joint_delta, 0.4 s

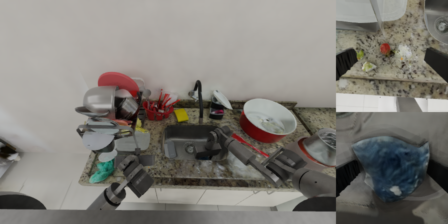R joints 132 -77 -122 -36 24 75 16, 533 -256 -170, 0 0 -100, 18 -98 0, 95. L joints 82 114 -51 -93 42 102 -46, 398 149 110, 45 2 -89, 5 -100 0, 96. Torso joints 227. Base. Camera 62 1 846, 68 0 -74, 1 -100 0

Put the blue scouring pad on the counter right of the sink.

R500499500504500496499495 L500500500500500500500499 B500500500
